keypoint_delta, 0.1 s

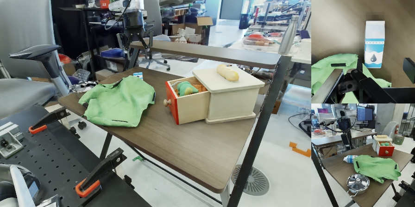R -83 206 713, 3 99 -17, 99 -1 12, 67. Camera 315, -2 52 86, 100 4 0

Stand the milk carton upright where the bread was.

R500494505500500501492501493
